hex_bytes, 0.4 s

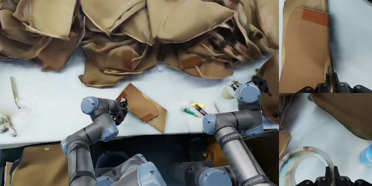R 550 952 288, 40 88 24, 53 -1 -85, 9. L -44 1058 236, 44 88 15, -55 40 -73, 9. Camera 1096, 3 95 30, 100 -3 0

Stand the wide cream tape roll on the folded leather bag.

67557B73993B7B65A0FF4800800800800800800FF4
